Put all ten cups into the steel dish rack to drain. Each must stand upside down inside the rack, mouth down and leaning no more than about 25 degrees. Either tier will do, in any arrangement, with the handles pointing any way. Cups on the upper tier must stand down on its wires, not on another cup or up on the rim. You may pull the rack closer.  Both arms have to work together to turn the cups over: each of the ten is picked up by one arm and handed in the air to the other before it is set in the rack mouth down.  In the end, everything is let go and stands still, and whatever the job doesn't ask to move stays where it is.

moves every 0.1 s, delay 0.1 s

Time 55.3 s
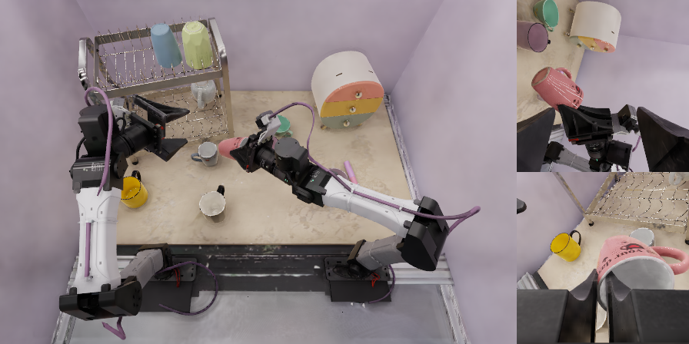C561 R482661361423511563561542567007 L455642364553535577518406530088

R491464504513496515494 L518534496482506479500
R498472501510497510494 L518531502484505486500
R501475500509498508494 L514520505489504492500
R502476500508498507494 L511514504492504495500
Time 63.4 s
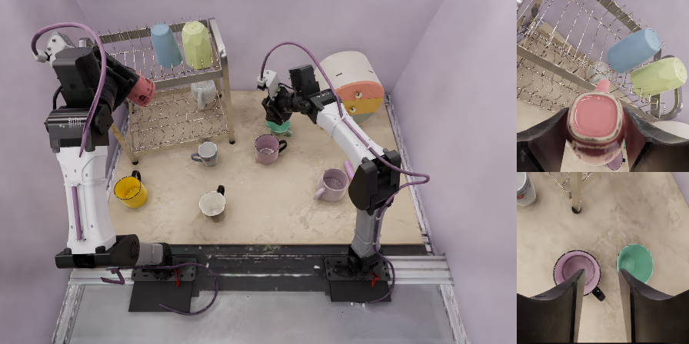C561 R510684413438565544543482588036 L415616387467527591574448542055

R525553519493494472500 L445430542518484542490
R523551514494495476500 L457443554516488537490
R520551514494496479500 L466453562513492533490
R518553506493497483500 L468465564511492529490
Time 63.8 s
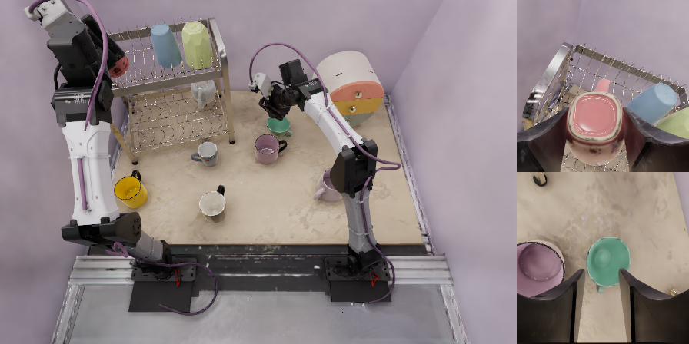C561 R512693424449574544535471589036 L403608405456507589586475544055

R516553501492498487500 L467472562509491527490
R516543492490499490500 L464482547507489522490
R514532488490499492500 L463485534506487518490
R513526488491499494500 L467487517506488512490
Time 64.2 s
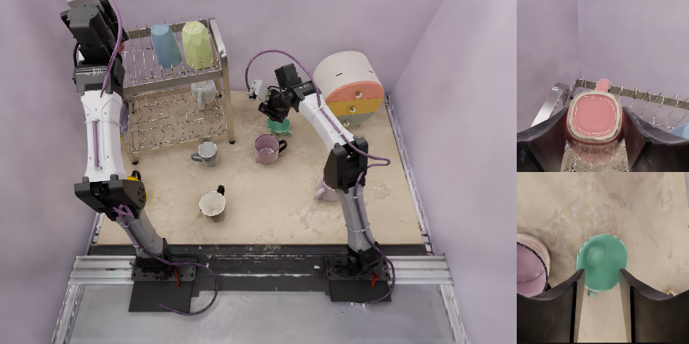C561 R513701426454578542532470590036 L396614427453501588588495547055

R512523488491499494500 L471487507506488508490
R512521487492500495500 L479480498508491505490
R512521487492500495500 L484474493509492504490
R512521487492500495500 L488473492509494503490
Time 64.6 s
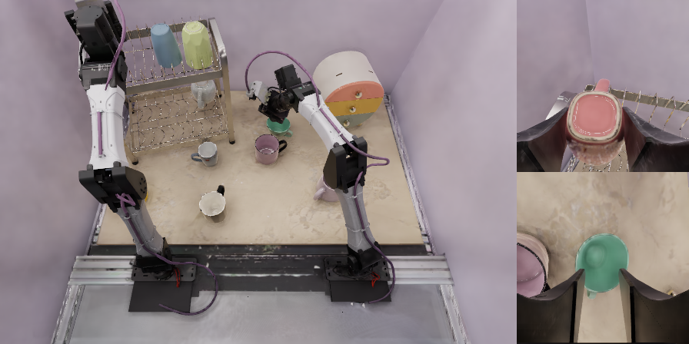C561 R513702426454579542531470590036 L391617431449500586586502551055

R511519488492500495500 L489475492509494502490
R510516489493500496500 L489476492509494501490
R508512491494500497500 L489476492509494501490
R505510493495500498500 L491479493508495501490
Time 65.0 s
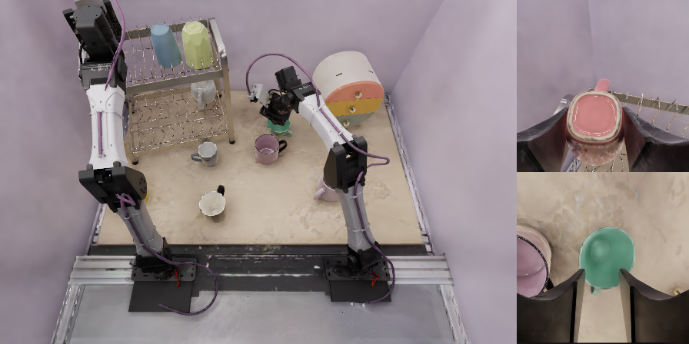C561 R516705424457581538531473591036 L390615430447498585585502553055

R502506495497499498500 L494482494506497501490
R500504497 L497489496504498500490
R499503500 L500495498
R498501501
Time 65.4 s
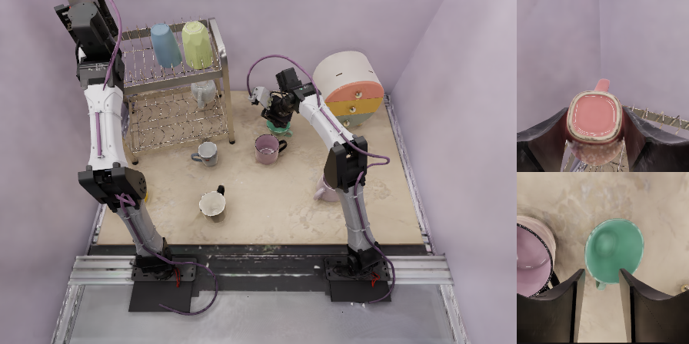C561 R517707423458583536530475592036 L388610429444491583583499556055

R498501501 L502503501
R498499501 L502503501
R498496501 L502503501
R498496501 L502503501
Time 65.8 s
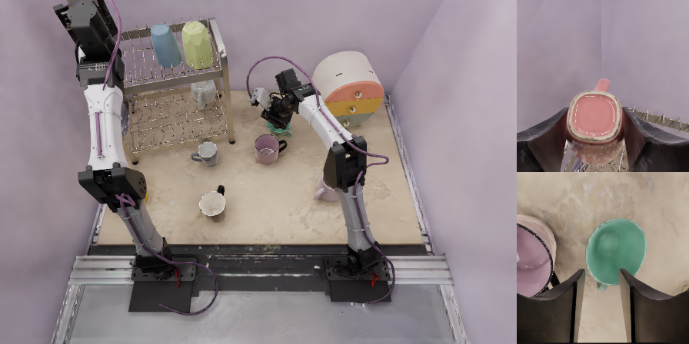C561 R517708423458584535530476592036 L388609429444491582583499556055

R498496501 L502503501
R498496501 L501503501
R498496501 L501503501
R498496502 L501503501
R499496502 L501504501
R499496502 L501504501
L501503501
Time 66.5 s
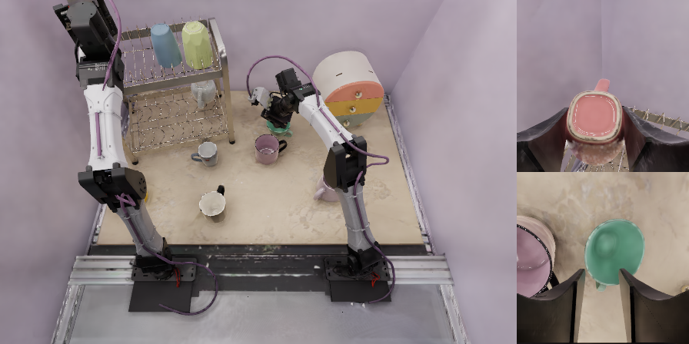C561 R517707423458583536530475592036 L388610429444492582583499556055

L501503501
L501502501
L500502501
R496505504502501502500 L500513501495501498490
R493509509504501503500 L500523500491501495490
R492518509504501502500 L501535501487501492490
R492523506503501502500 L501543501486501491490
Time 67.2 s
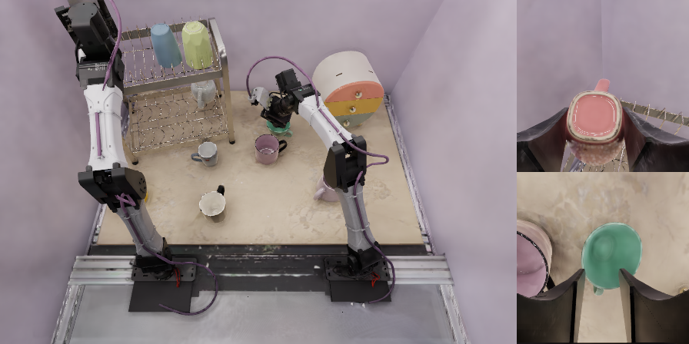C561 R516710425457582537530474592036 L388614428444499583583500556055

R492526504503501502500 L500543501487501491490
R492529503502501502500 L500542501488501492490
R492529502502501502500 L499540501490501493490
R493528504503501502500 L498538501491500494490
